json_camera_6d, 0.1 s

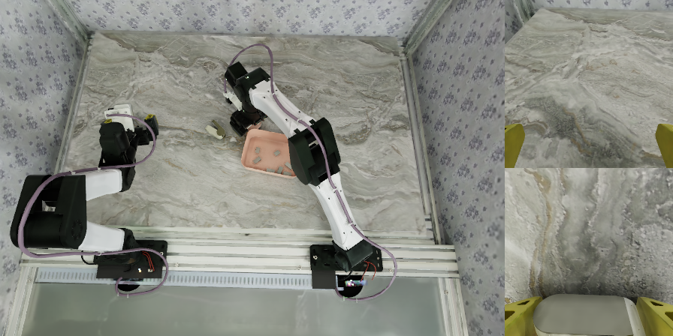R -6 -141 986, -3 28 96, 76 -62 21, 66. L -362 -147 925, -12 -72 69, 99 -11 6, 93. Camera 909, 0 -31 -95
{"right": {"position": [-0.006, -0.141, 0.986], "rotation": [-0.655, -0.732, 0.190, 0.755, -0.622, 0.207], "gripper": 0.066}, "left": {"position": [-0.362, -0.147, 0.925], "rotation": [-0.036, -0.689, -0.724, 0.992, -0.113, 0.058], "gripper": 0.093}}

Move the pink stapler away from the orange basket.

{"right": {"position": [-0.005, -0.140, 0.985], "rotation": [-0.655, -0.729, 0.198, 0.755, -0.622, 0.205], "gripper": 0.045}, "left": {"position": [-0.362, -0.147, 0.925], "rotation": [-0.035, -0.688, -0.724, 0.992, -0.113, 0.058], "gripper": 0.093}}
